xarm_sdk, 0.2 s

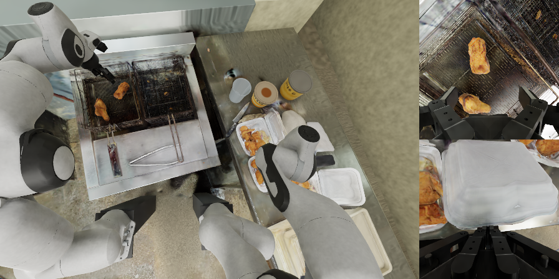R 241 -484 167, -23 -8 -97, -94 -25 24, 1. L 664 276 173, -4 -14 -99, -52 -84 14, 85. Camera 186 -65 965, 22 -16 -96, -5 -99 15
right.set_servo_cartesian([241.4, -484.1, 167.3, 166.2, -0.9, -74.8])
right.set_gripper_position(11)
left.set_servo_cartesian([664.1, 275.8, 173.4, 172.0, -1.9, -31.2])
left.set_gripper_position(849)

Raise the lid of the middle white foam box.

right.set_servo_cartesian([245.3, -513.5, 199.1, 166.0, 0.2, -74.5])
right.set_gripper_position(1)
left.set_servo_cartesian([703.2, 276.5, 142.7, 169.9, -0.1, -24.4])
